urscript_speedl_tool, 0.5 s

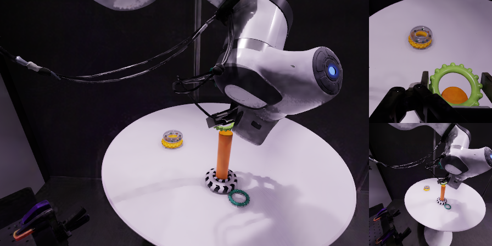R 106 301 555, -28 62 73, 92 -5 39, 66. Camera 525, 0 48 87, 100 0 0

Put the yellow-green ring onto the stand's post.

speedl(in_tool([-0.011, 0.011, 0.004, -0.01, 0.00, 0.01]), a=5)
rq_move(101)
